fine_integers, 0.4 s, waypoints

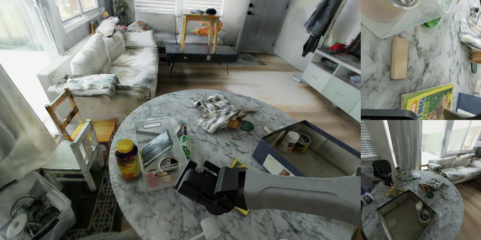R 446 125 61, 52 -53 -67, 17 -70 69, 74. Camera 295 453 604, 59 -51 -63, -61 -79 6
44569,12464,6117,23316,4675,5830,7400

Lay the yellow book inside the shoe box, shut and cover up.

44882,12035,5193,23450,4816,5698,7400
